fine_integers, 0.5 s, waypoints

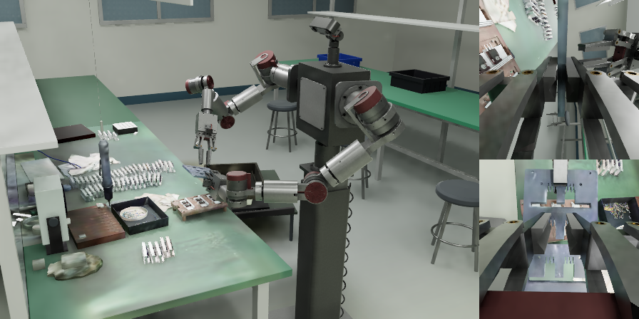R 433 -125 183, 23 57 -79, 97 -3 26, 18. L 447 -37 148, 0 -99 -13, -25 -13 96, 8. Camera 930 1679 871, -32 -88 -34, -94 34 0
43321,-12498,18277,-19104,-20038,-8769,1792,44652,-3686,14846,16910,-2190,1917,790

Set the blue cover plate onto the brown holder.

43962,-12470,16936,-18970,-19974,-8829,1727,44642,-3684,14844,16911,-2199,1918,0
